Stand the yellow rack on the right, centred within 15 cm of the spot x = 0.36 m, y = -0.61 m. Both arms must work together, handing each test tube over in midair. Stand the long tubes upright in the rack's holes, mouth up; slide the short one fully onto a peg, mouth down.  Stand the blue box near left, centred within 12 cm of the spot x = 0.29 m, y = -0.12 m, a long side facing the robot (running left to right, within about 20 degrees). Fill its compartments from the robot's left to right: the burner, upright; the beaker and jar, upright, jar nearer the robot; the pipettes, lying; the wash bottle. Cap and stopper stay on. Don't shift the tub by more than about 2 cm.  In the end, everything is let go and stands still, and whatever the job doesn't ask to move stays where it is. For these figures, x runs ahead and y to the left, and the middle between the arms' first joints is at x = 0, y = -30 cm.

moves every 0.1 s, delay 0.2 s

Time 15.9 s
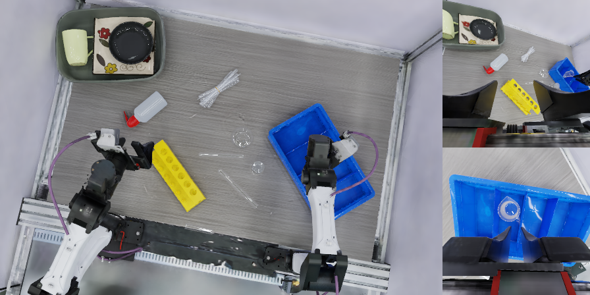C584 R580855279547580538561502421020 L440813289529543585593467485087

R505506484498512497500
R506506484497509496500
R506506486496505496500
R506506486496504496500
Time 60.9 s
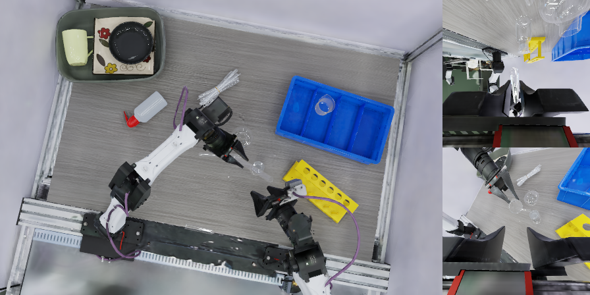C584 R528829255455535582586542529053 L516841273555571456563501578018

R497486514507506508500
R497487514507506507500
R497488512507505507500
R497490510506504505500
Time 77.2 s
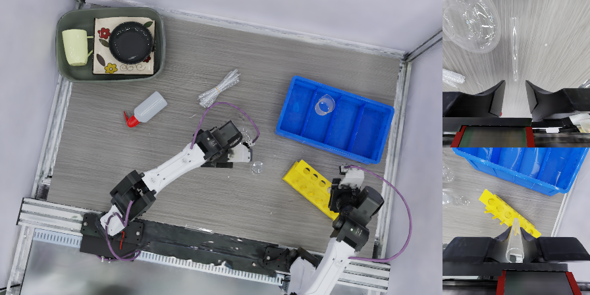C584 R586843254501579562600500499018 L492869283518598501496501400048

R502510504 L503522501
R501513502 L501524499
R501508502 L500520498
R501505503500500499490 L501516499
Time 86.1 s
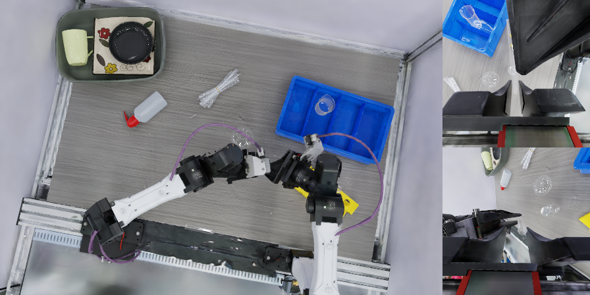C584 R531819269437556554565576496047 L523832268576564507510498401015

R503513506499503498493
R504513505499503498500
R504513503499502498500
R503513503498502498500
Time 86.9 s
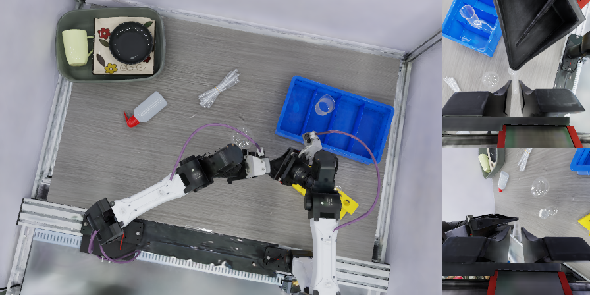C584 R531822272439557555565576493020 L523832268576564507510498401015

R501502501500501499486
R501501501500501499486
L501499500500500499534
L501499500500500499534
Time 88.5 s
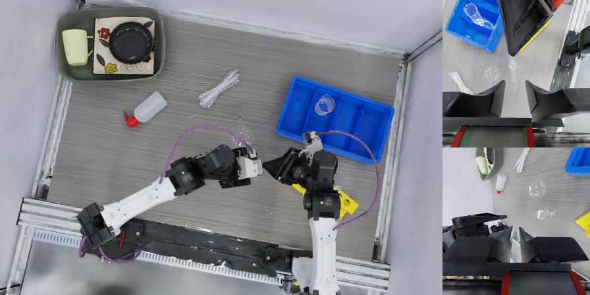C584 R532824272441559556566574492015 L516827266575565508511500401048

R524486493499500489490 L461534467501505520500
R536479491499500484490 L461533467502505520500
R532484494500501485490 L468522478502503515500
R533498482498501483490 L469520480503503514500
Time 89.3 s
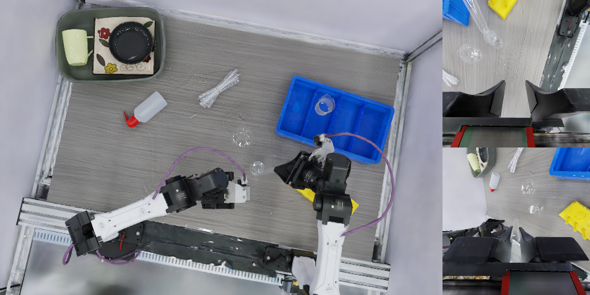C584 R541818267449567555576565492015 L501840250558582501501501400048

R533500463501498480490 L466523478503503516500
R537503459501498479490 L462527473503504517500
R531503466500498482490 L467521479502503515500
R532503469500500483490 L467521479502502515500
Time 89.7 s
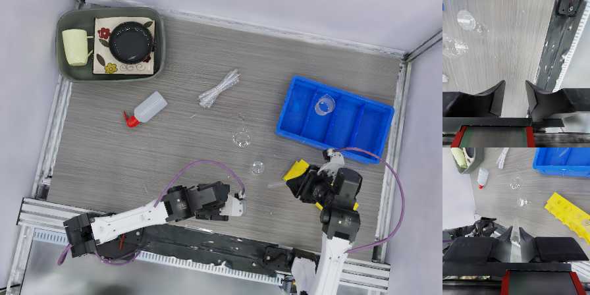C584 R550818258459572556584554493015 L495847242548588499494502400048

R534504471499502484490 L467522479502501515500
R541504470500504483490 L463527473502503517500
R532503475499503486490 L467521478502502515500
R533504476499502485490 L467520480502502515500
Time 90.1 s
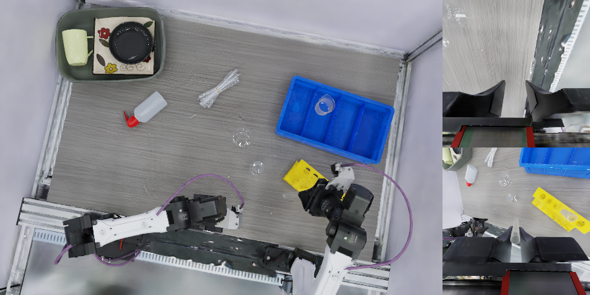C584 R557818251467574559589545493015 L489852236540592497489502401048

R536506478498501483490 L467520481503502515500
R546507477498503481490 L462526476503504518500
R537506480497502484490 L465522481503503516500
R537506487497500484490 L473515491503500512500
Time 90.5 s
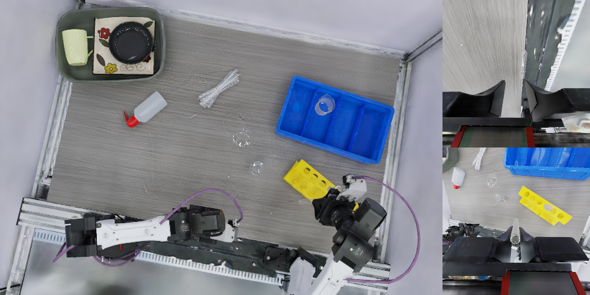C584 R569818245481576563594533488015 L483859226529596495482501402048

R540507493497499483490 L480509502503497510500
R549508497497501481490 L483507505503497508500
R546507500497502483490 L484506505503498508500
R545508504498501484490 L484506504502498508500
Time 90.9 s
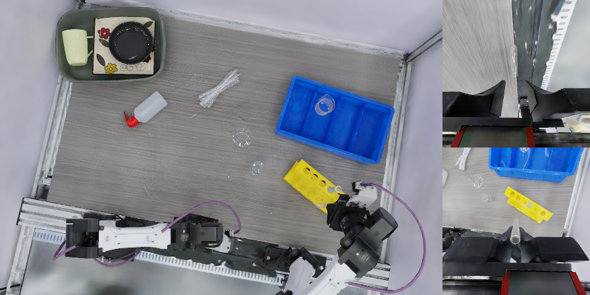C584 R579819242493577564597521486015 L479862221524597495478500402048

R542509505498501485490 L484506504502498508500
R541509505498502486490 L485506504502498507500
R537509504497503488490 L488505503502499506500
R531507503497503490490 L492504502501499504500
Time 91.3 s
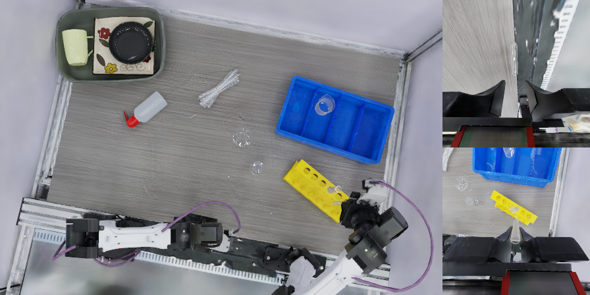C584 R590821244502577564598510485015 L477862222521598496479500402048

R524510499497503492490 L497502501
R518513497497502494490
R514515495496502495490
R512513495497502495490
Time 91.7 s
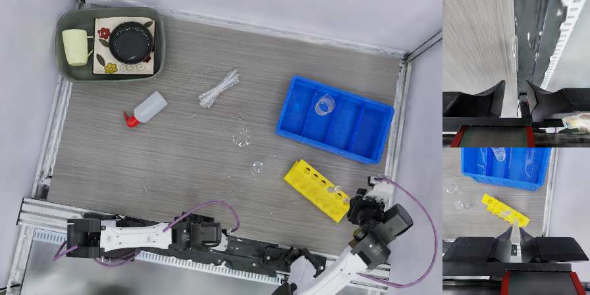C584 R595823246507577564599504484015 L475863222517599498480501402048

R512511495497502495490
R511510495497502495490
R511509494497502495490
R510506494498502495490
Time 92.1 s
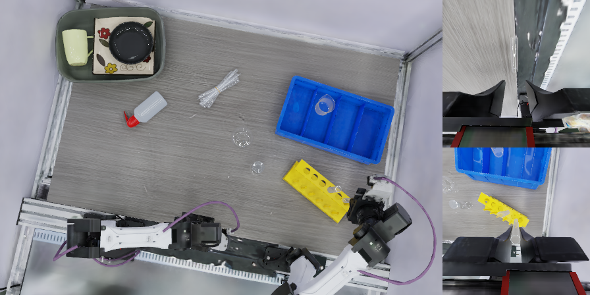C584 R596827246507578563599504484015 L475864222517599498480501402048

R509504494498502495490
R509502494498502495490
R509501495498501496490
R509502494497501496490
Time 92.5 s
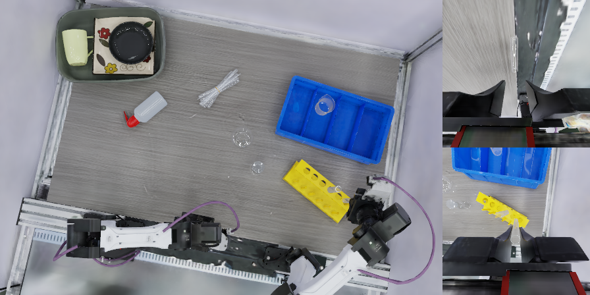C584 R597828246507578563599504484015 L475864222516599498480501402048

R508502494497502496490
R507502495497502497490
R505502497498501498490
R503501498
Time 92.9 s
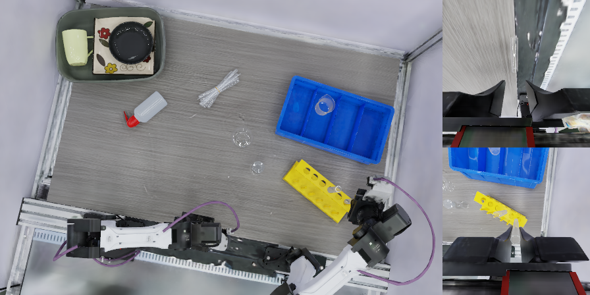C584 R598828245509578562599502483015 L475864222517599498480501402048

R502501499
hold
hold
hold
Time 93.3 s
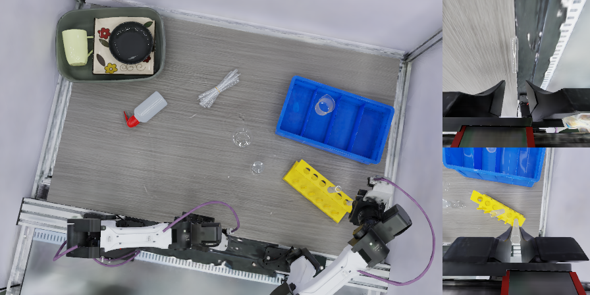C584 R599828245511579561598499482015 L475864222517599498480501402048

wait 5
R499502501
R499504501
R499506501
R499506501
R499505501
R499504501
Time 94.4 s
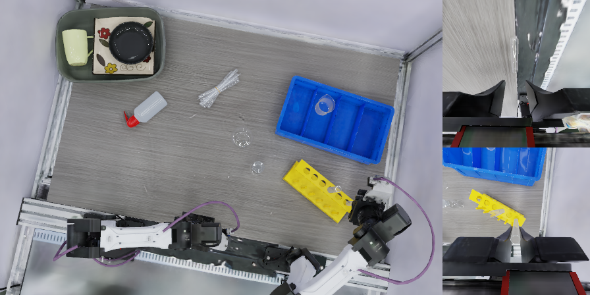C584 R599830244511579560598500482015 L475864222517599498480501402048

R499504501
R499503501
R499502501
R499502501
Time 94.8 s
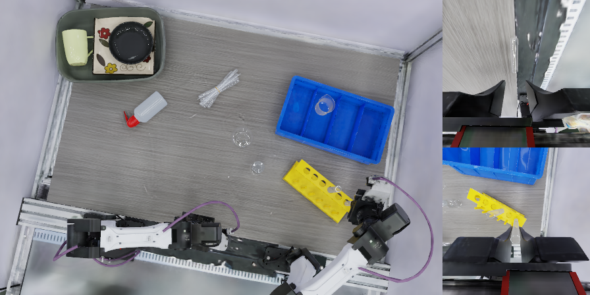C584 R599833244510580560598501482015 L475864222517598497480501402048

R499503501
R499504501
R499503501
R499503501
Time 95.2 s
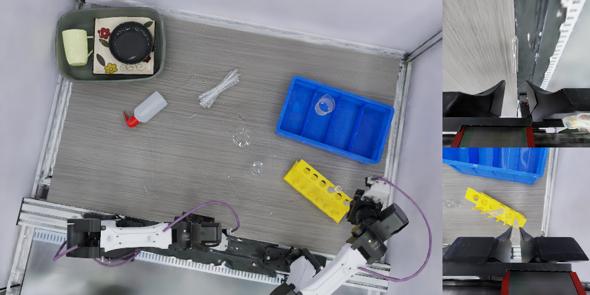C584 R599835245510580560598501482015 L475864222517598497480501402048

hold
R498498500
R498496501
R498496500
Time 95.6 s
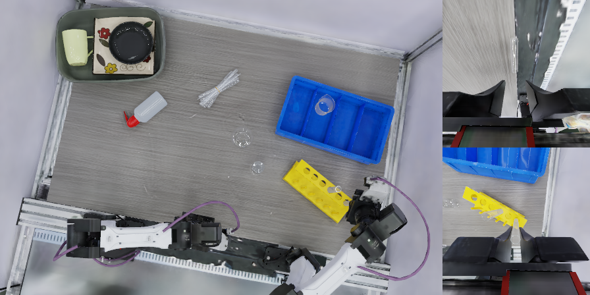C584 R599837245510580560598501482015 L475864222517598497480501402048

R498496500
R498497500
R498497500
R499498501
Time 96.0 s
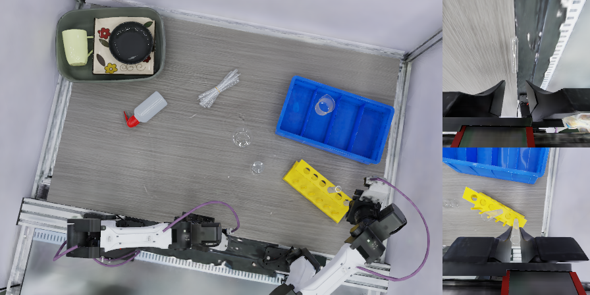C584 R599837245511579560598500482015 L475864222517598497480501402048

hold
hold
hold
R501503502501500500490 L504505500500501499500
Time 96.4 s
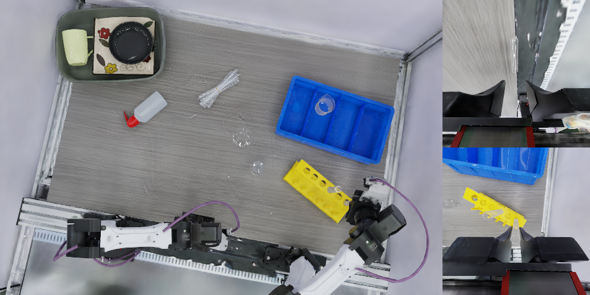C584 R599836244511579561598499482015 L475864222517598497480501402048

R503507503501500499490 L508511501500501498500
R502513503 L509518501
R502516503 L509522501
R502517502 L508525501
R503516503 L508524500
R503510503502501498490 L508517500500501497500
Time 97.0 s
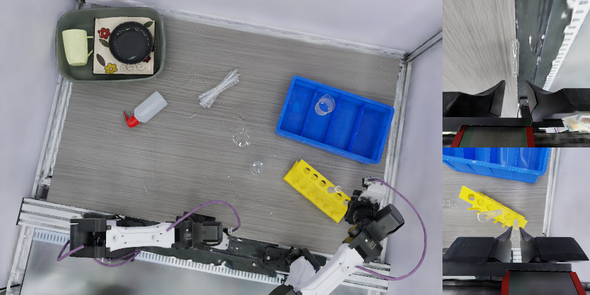C584 R599841245511579560598500482015 L476869222517599497481501402048

R503509503 L507516500
R503509502 L506514500500501498500
R502510501501501500490 L503515500
R501507501 L502511500
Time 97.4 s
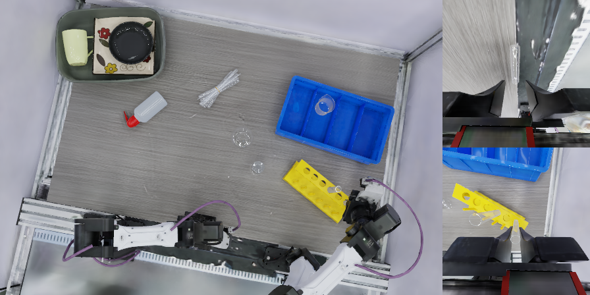C584 R599846245511579561598499482015 L476874222518598497481501402048

R501505502 L502508500
R500507502 L504505500500501500500
R500510500 L503506500
R500510500 L502507500
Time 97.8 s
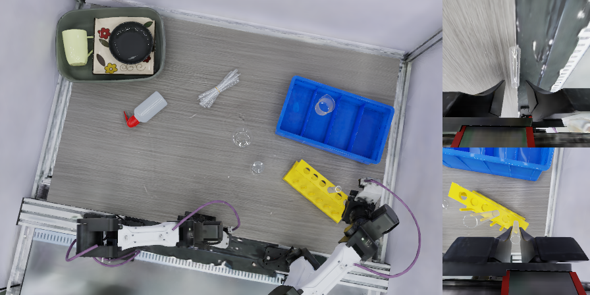C584 R599848245512578561598499482015 L476877222518598497481501402048

R500509501 L502506500
R500505502 L502505500
R500502502 L501504500
L501503500
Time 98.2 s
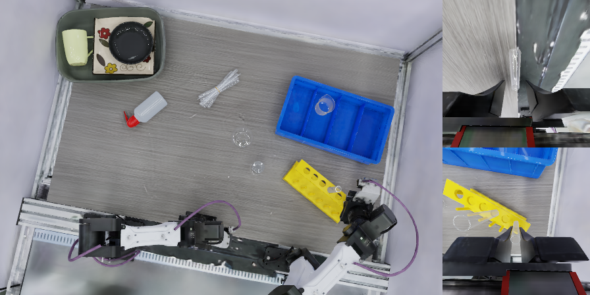C584 R599852244511579560598500482015 L477879222517598497481500402048

L501502500
hold
hold
hold
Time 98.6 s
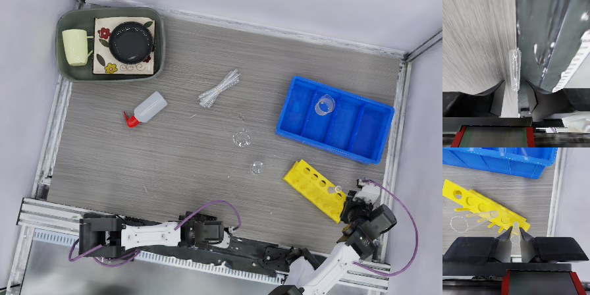C584 R599852245512578561598499482015 L477879222517598497481500402048

hold
hold
hold
R500500500500500501517 L499500500500500500460
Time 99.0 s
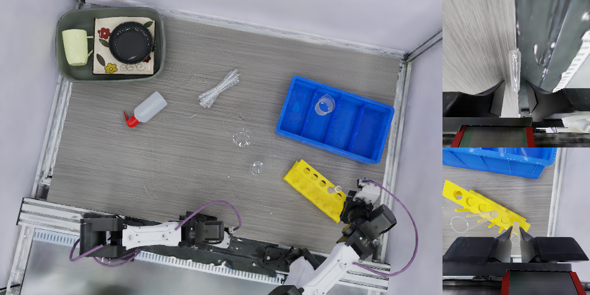C584 R599852245512578561598500482015 L477880222517598497480500402048

R500500500500500501517 L499500500500500500460
R500500500500500501516 L499500500500500500464
L500500501501500500481
L499500501501500500481
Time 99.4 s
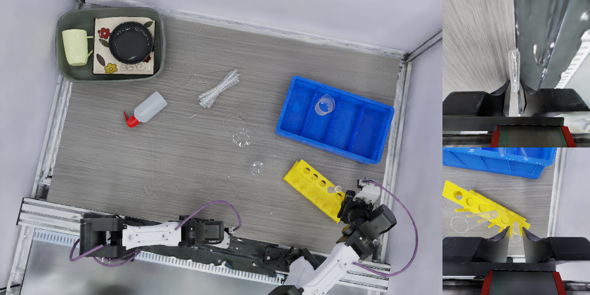C584 R599852245512578561598500481030 L477880222517598496480500402020

L500500500501500500481
hold
R496494496499499502500 L502485502500502499490
R493489492498499503500 L503470504499503497490
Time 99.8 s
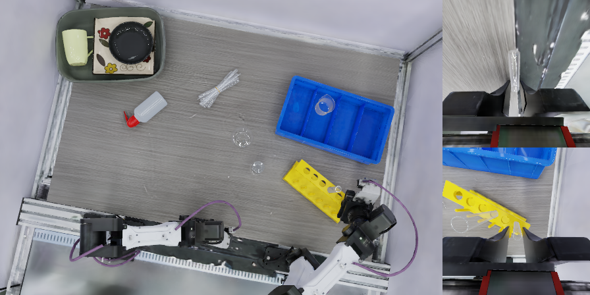C584 R599852245512578561598500481030 L477880222517598496480500402020

R493486491498498503500 L504465504499503496490
R494475488498499502500 L515452518497501488490
R493468486 L525445531496499479490
R490456485500502502500 L531442544495498473490
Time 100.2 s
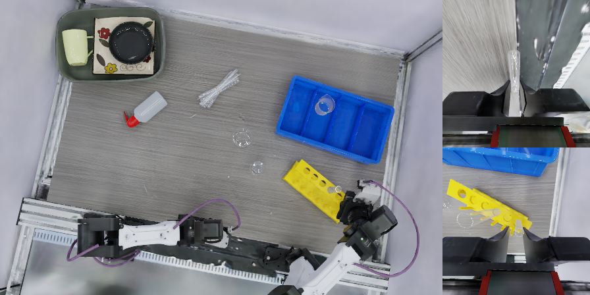C584 R598850243509579560598503481030 L476876224517599496478500402020

R487449486501504503500 L534441548495499470490
R475457494501504506500 L534446541495502471490
R463469502500503510500 L534451535496503473490
R454481507499502513500 L533453531497503474490
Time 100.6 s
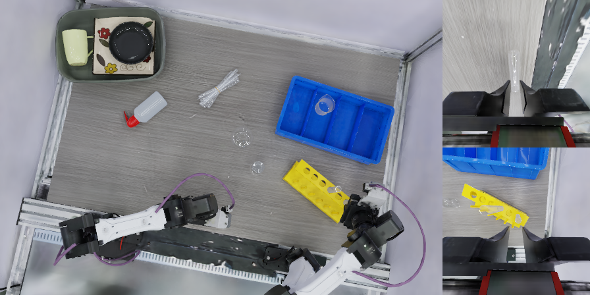C584 R597837241511578561598503479031 L481864238536593495486500401020

R451484510499502514500 L534452530498503473490
R455482510499505512500 L535449531498503472490
R458482510500506511500 L536446532499503471490
R460482511500507510500 L536445533499503470490
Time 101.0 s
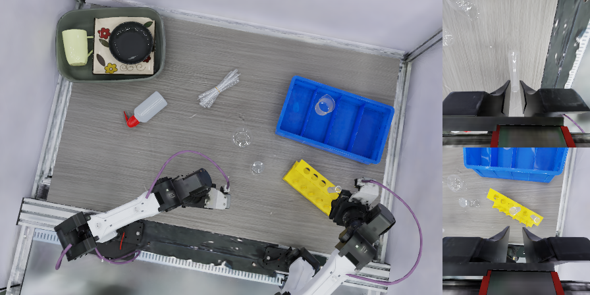C584 R584831245501578563597514481031 L486857249551585492489498401020

R462482512500507509500 L536445533499504471490
R463481513500507509500 L535447533499504471490
R477485508500508506500 L530457522500504477490
R479485510501508506500 L528459522500504479490
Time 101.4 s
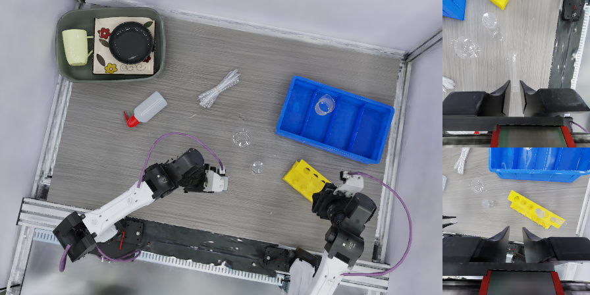C584 R569827250491577563595525483031 L492847260568573492491498400020

R477485513501508506500 L527459523500504479490
R468481517502505506500 L528454532499502477490
R478482516503505504500 L523459527500502480490
R480482518504507505500 L519466515501503484490
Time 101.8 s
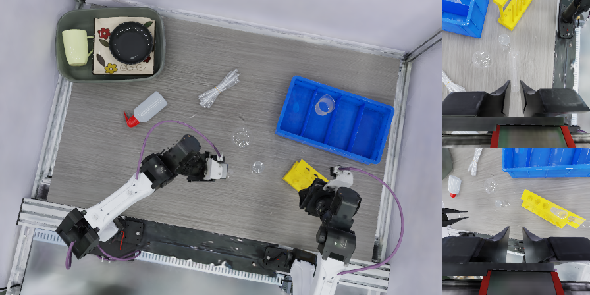C584 R559824252485577562592534481031 L497841267578562491491497400020

R479481520505507505500 L515471503501504488490
R469478523505506506500 L513475500501503491490
R477480520506505505500 L511477500501502492490
R478480521506506506500 L510478500501502493490
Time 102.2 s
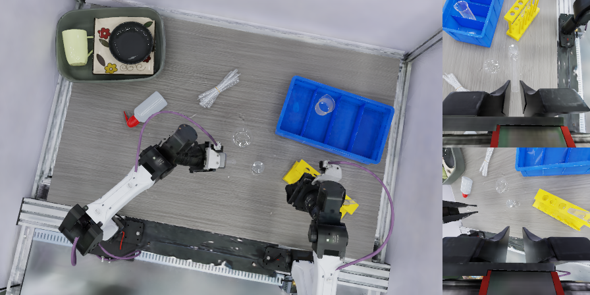C584 R549821256479576562589541481031 L499837272583555491491498400020

R477480521506507506500 L509480501501502494490
R468477524507506507500 L507484500501501495490
R474480521507505505500 L504492500
R475480522507506506506
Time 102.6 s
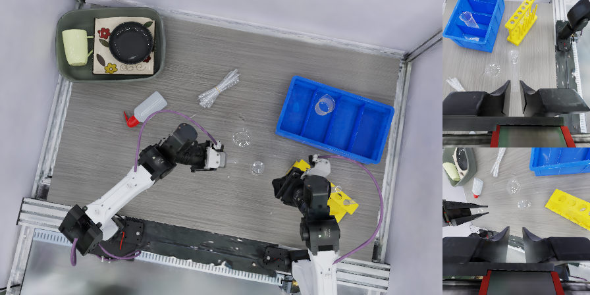C584 R539818260473574562586548481031 L502832273586550490490499401020

R474480523508507507506
R467478525509505508500 L498502499
R473480523508505507500 L498502499
R478484519507505506514 L498502499
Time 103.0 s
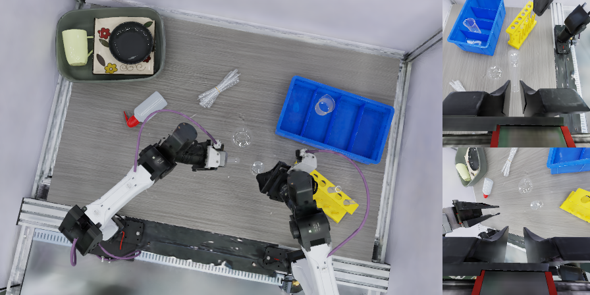C584 R528816263467571563582554482036 L503831273587548490490499401020

R482487515507505505514 L498502499
R483490511507504504510 L498502499
R485494510506503502500 L498502499
R489499510504504501500 L498502499
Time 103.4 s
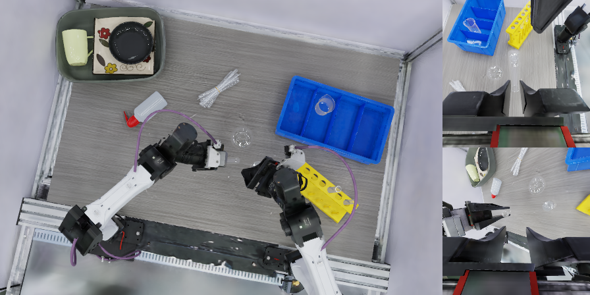C584 R519814266462567564578560483049 L503831273587548490490499401020

R492502509503504500500 L498502499
R494504509503504500500 L498502500
R495503508503503499500 L498502499
R494503508503503499500 L498502499
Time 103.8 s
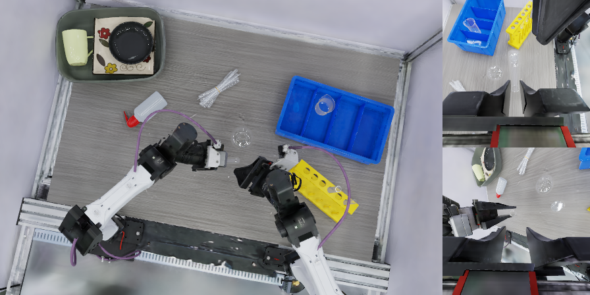C584 R515813266460565564576563484049 L503831273587548490490499401020

R494502508503503499500 L499502499
R496502508503503499500
R500502507503503499500
R502501507503503498500
